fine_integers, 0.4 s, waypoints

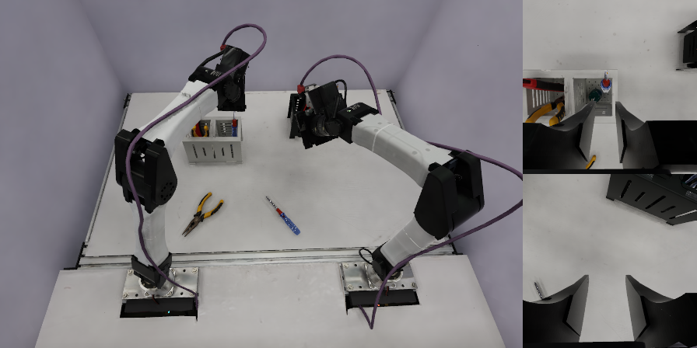R 371 -137 183, 63 14 -77, 33 -94 9, 46. L 468 102 227, 70 -2 -72, -3 -100 0, 24. Camera -172 47 858, 53 -3 -85, -3 -100 2
37080,-13716,18273,-28788,-5405,-10627,4647,46762,10171,22738,29061,-391,11758,2427

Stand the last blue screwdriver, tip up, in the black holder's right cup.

29380,-7995,15369,-29956,-6987,-6509,5208,46758,10173,22738,29050,-414,11779,2428
